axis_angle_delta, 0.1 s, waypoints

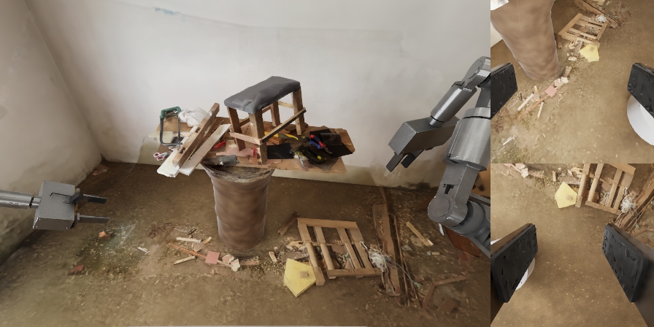R 626 -487 254, 17 5 -98, 30 -95 0, 51. L 576 492 91, 37 -67 -64, -88 -48 0, 89. Base. Head 0 40. Camera 57 2 731, 77 0 -64, 0 -100 0

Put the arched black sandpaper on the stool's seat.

right position: 0.0 0.0 0.1; rotation: 0.75 -0.62 0.22 0.4; gripper: 5.0
left position: 0.0 0.0 0.0; rotation: -0.06 0.80 0.59 0.8; gripper: 8.7
base: 0.5 -0.1 0.1
head: 0.0 -0.1
